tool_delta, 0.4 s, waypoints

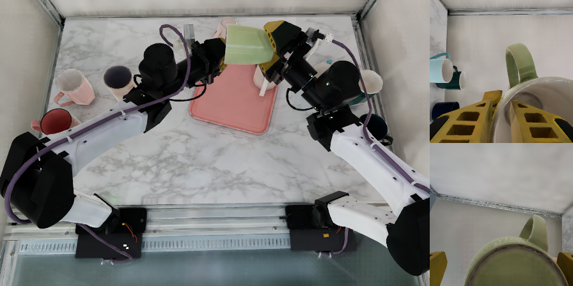R 108 473 398, -68 -15 72, -1 98 19, 88. L 37 514 404, 83 2 56, 4 -100 -2, 13. Camera 810, 0 95 32, 100 0 0

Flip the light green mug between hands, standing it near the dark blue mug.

R521497450489498486501 L500495481504494510487
